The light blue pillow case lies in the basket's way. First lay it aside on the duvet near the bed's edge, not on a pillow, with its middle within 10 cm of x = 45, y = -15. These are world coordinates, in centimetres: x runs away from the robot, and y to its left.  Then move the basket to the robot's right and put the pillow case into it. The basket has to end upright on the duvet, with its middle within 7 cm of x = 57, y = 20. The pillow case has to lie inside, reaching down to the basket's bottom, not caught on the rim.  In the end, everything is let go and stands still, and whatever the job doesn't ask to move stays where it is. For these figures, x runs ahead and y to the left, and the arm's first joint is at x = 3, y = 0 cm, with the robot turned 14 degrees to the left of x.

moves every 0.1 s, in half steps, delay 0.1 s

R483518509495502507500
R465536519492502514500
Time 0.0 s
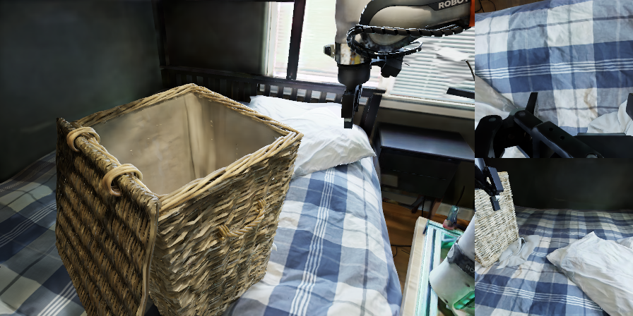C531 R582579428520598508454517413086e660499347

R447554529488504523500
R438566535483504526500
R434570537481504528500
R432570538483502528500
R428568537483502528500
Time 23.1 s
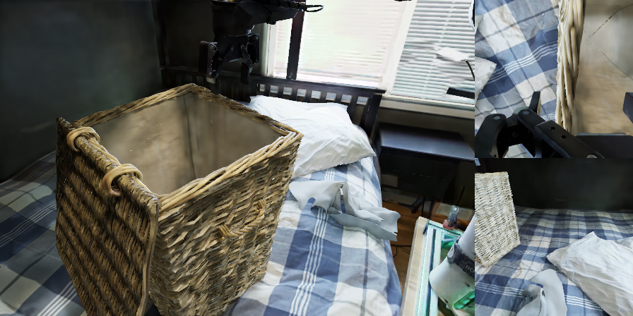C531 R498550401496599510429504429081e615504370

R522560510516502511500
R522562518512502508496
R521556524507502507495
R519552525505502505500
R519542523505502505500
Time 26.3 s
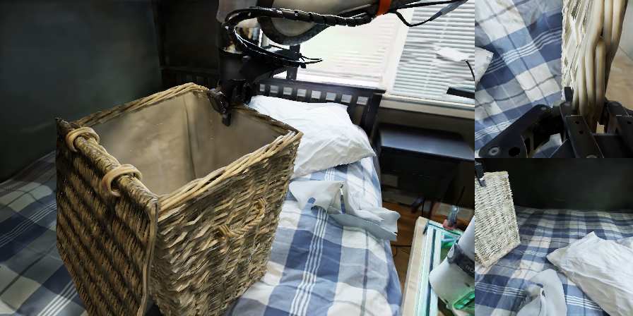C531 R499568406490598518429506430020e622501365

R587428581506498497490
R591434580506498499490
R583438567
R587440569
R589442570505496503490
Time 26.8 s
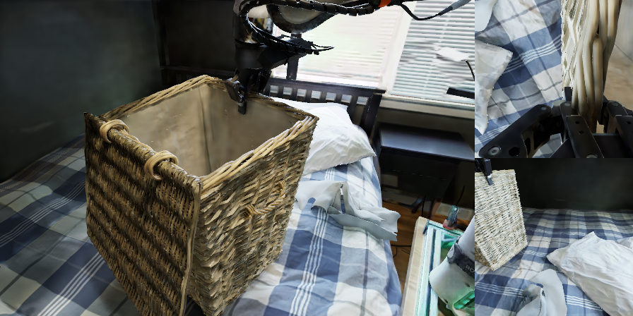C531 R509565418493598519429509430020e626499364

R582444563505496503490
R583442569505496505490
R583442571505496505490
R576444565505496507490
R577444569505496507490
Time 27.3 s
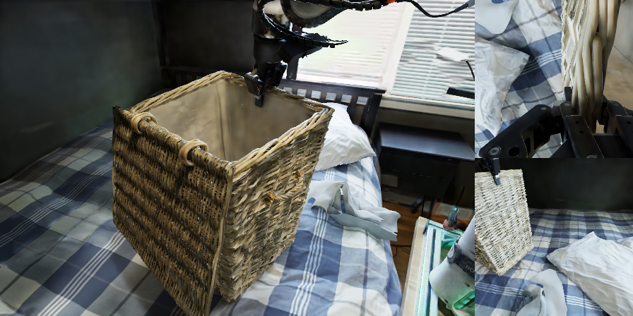C531 R520565428495598518430509430020e631498363

R579444572507496507490
R572442565507496507490
R575444569507496507490
R577448572506494509490
R567450562506494509490
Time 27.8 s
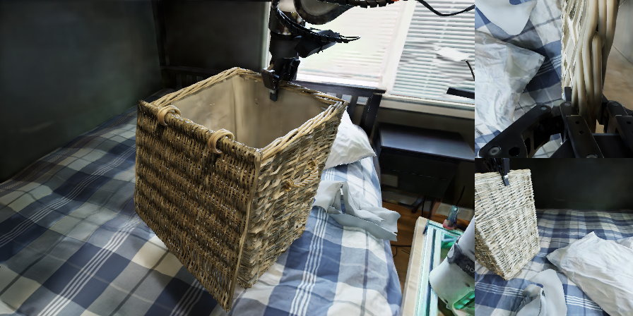C531 R531565439495598518430510429020e635498362

R565462559506496509490
R557470552506496509490
R545472542506496509490
R542478539506496509490
R539484535508496509490
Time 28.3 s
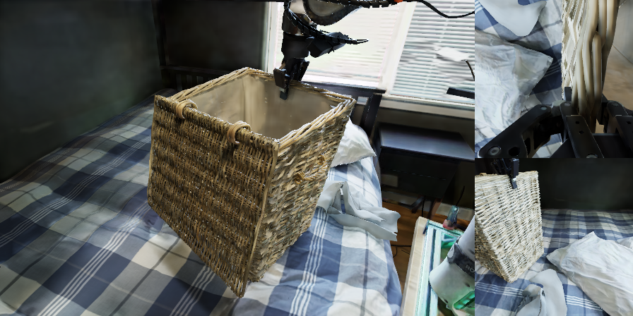C531 R538567446493598516430507429020e637497361

R537486533507496507490
R532484530509496506490
R530486527509496504490
R528490527509496504490
R530494529509496504490
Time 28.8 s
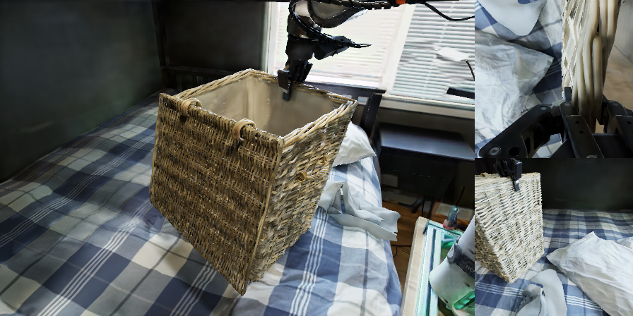C531 R540568448491598515430504429020e638497361

R532500530507496503490
R535504534507496503490
R535506534505498503490
R535506534
R535506534
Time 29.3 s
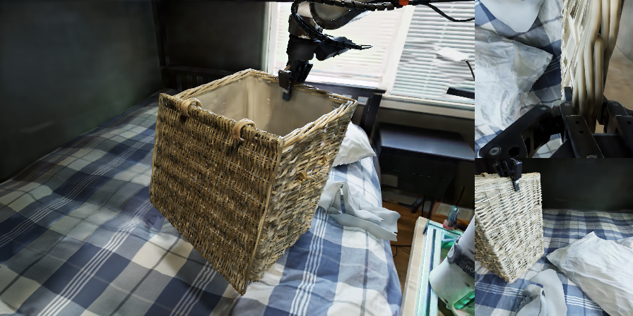C531 R540568448489598516431504428020e639497360

R535506534
R535506534
R535506534
R535506534
R535506534
R535506534
R523502522502500500540
R508498509502500500540
R505496503500500500540
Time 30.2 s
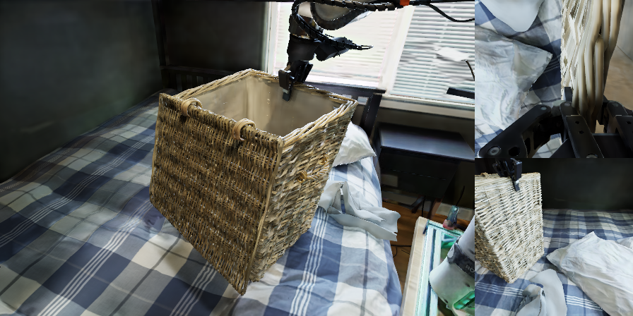C531 R540568449488598517431504428025e639497360

R497492496500500500540
R500466492500500500540
R504440489500500500540
R518400486500500500532
R529372482500500500524
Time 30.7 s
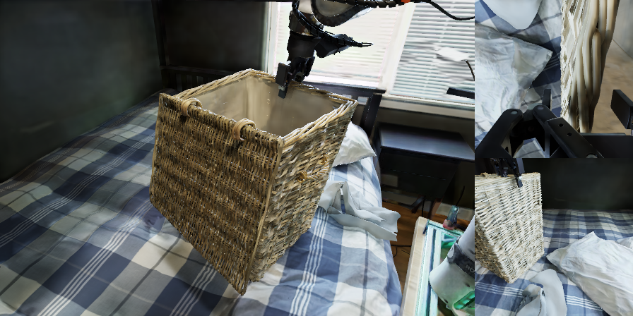C531 R540565448488598517431504428066e640497359

R553392500501498504516
R572424523503496506508
R585458540502494508500
R591488549502494510500
R589506550502494512500
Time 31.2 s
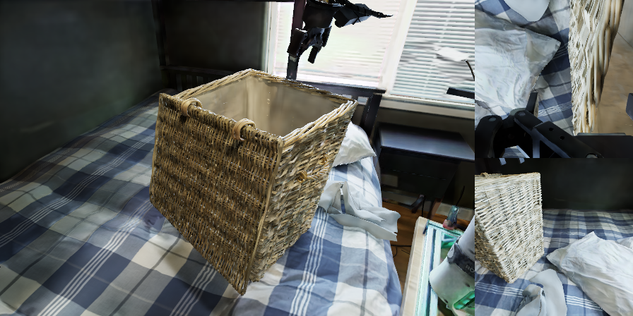C531 R549548452485596521431505428086e645497355

R585514549505492513500
R563512530502492512500
R562518527505492513500
R565524528505492517500
R574530534508492519500
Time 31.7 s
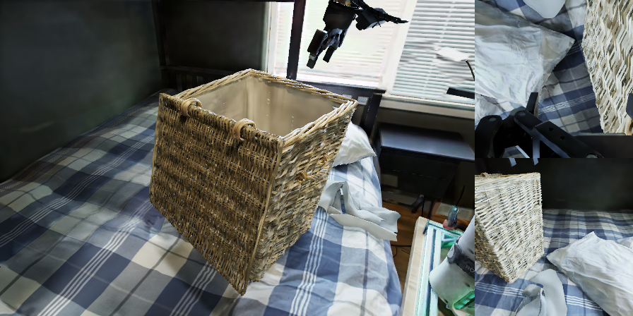C531 R562550462479595524432503427086e650497352

R561526523505494515500
R562536514507494515500
R558548507507492517500
R565560508510492518500
R553548502507494515500
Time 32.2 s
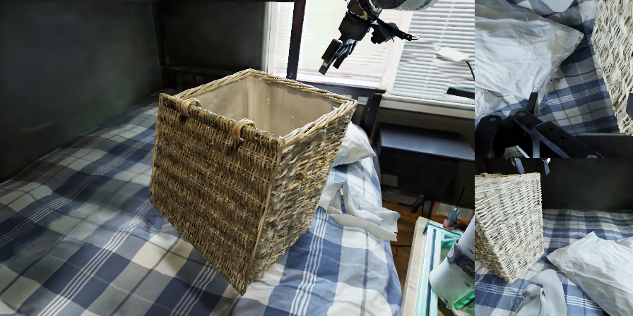C531 R572556468471592527434501425086e655498349

R549556492507494515500
R544562485509494517500
R546574483510492518500
R537560482507494515500
R536562477507494515500
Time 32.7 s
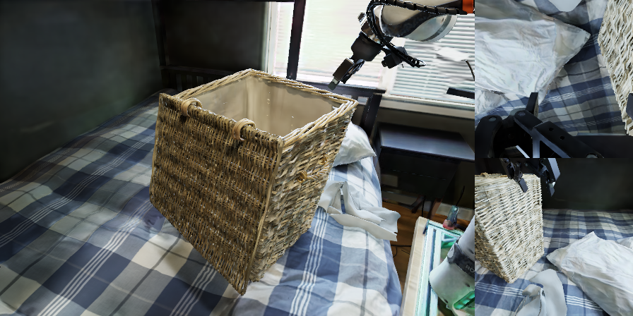C531 R581568469464588531435500424086e661500345

R531564473507494517500
R531574471510492518500
R526558475507494515500
R528562474507492515500
R528564474507492515500
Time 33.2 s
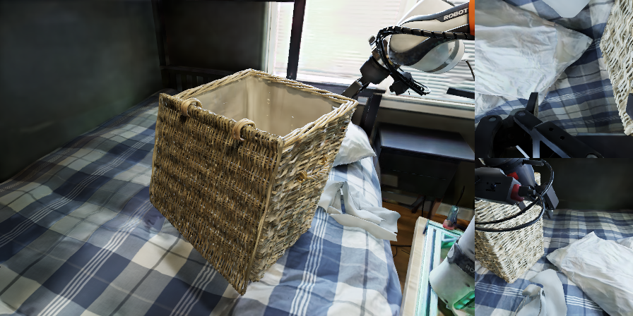C531 R587582467458585533436499423086e666501343

R532574475507490515500
R524556479505492513500
R526558479505490513500
R527560480505488513500
R531572480507488515500
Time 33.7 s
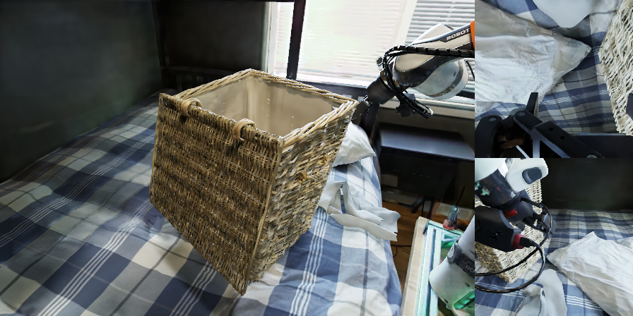C531 R592595465453581533440497420086e671502345

R525556483505490513500
R525558481504488511500
R525560483504486511500
R531570484505484513500
R524552487502488512500
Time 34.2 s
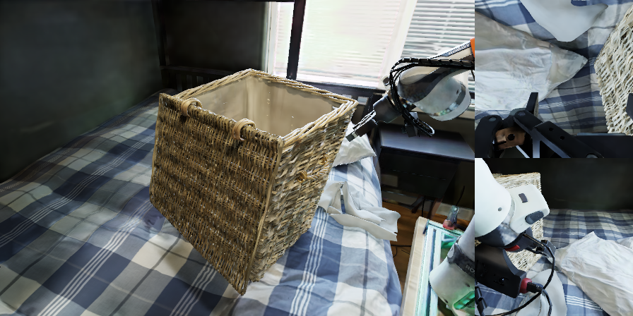C531 R598608462447579531445496416086e678504352

R524556487502486512500
R524558489502484512500
R531570490503482514500
R521552492502486512500
R519550492502486512500
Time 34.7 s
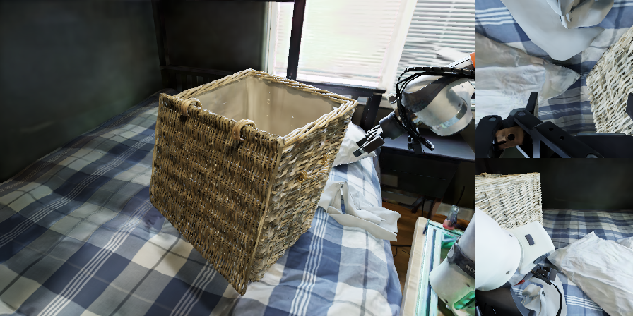C531 R605622460442577525454493412086e686508360

R516544497504488511500
R518546498504488509500
R519540502504488509500e535528532
R516530507504490507500
R512522510504492507500
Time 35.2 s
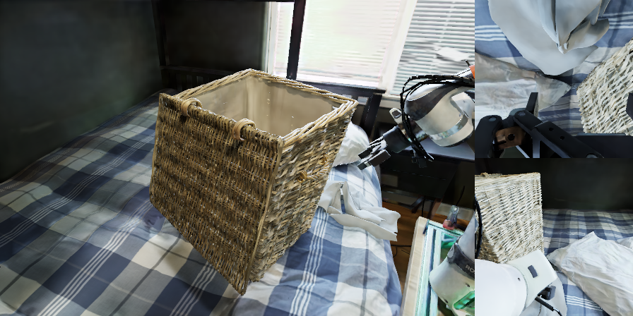C531 R609632457438576520461491409086e692513366

R508516511504494507500
R506514511504494507500
R506512511502494508500
R506510511502496508500
R506510511502496508500
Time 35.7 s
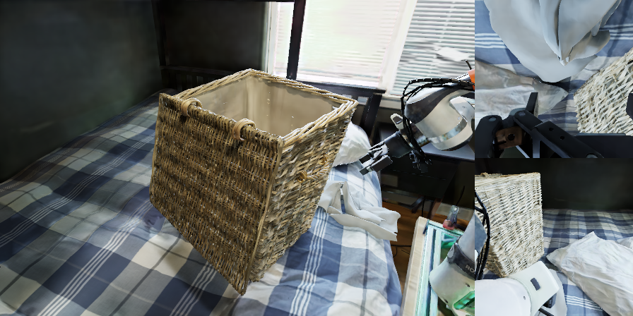C531 R611637457437575518464492407086e694514370

R506508509502496508500
R504502509502496508500
R500498510502496508500
R498494511502496508500
R498494511502498508500
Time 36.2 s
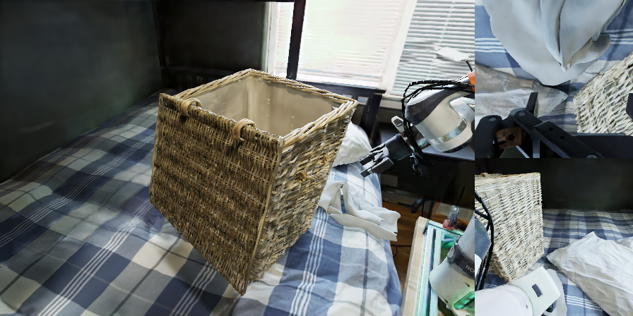C531 R612639457436575517465492407086e695515371

R500494508502498508500
R500494508501498506500
R499496504
R498496502
R498500500
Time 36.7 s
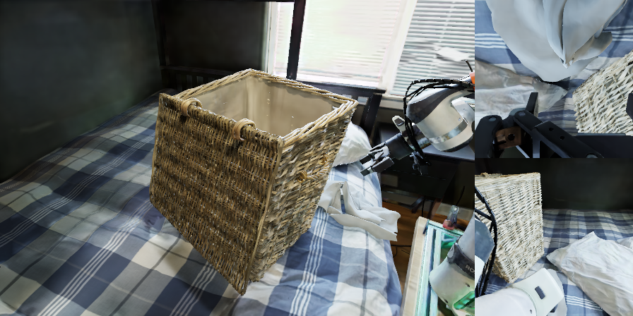C531 R612638458434573517466491406086e696517371

hold
hold
hold
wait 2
R496516503501496506500
R491532504500492512500
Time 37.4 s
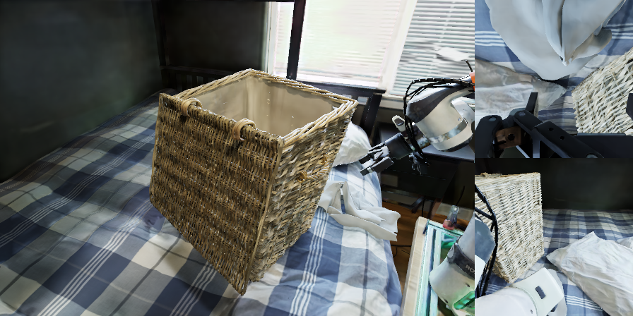C531 R611638458433572517466491406086e697518372

R477552507500484522500
R463562509500478531500
R452570514501476535500
R449568518503478534500
R455554519503484528500
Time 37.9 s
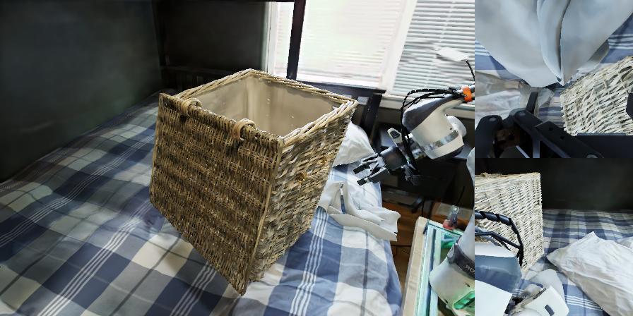C531 R608650457425565508478486403086e704528383

R459544518505488524500
R465534519505490517500
R471528518505492513500
R477524517504494509500
R485514515503496506500
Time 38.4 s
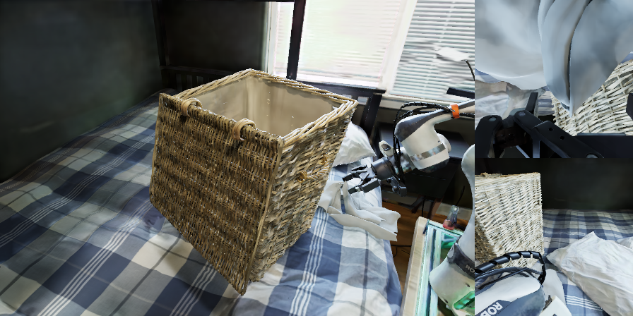C531 R602659459417556503486484402086e710544393

R489510514505496505500
R490510512505496503500
R490510512505496503500
R490512512505496503500
R488512513505496503500
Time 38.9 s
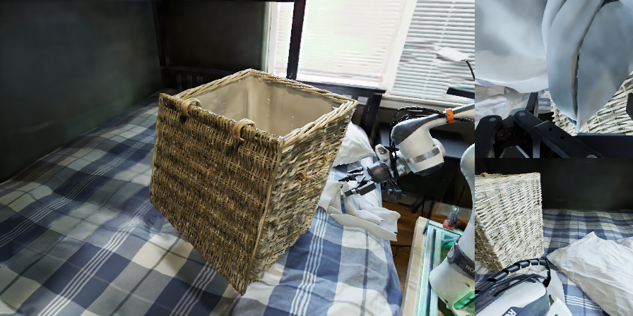C531 R600662459416554502488484402086e710548396

R490512512505496503500
R492506512505496503500
R496502511
R498498511
R500496510
